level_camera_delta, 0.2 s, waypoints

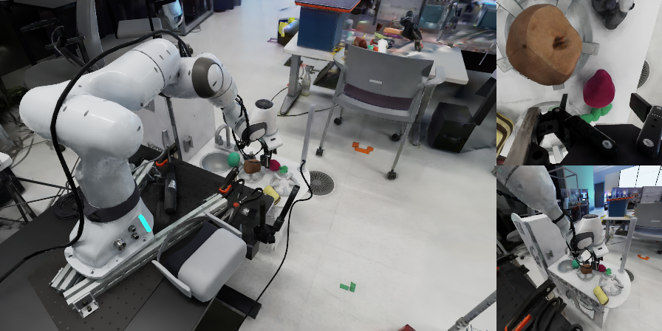R 106 926 1047, 13 98 16, 41 -20 89, 87. Camera 984, 0 67 74, 100 0 0

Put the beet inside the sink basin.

R510534510501502499500
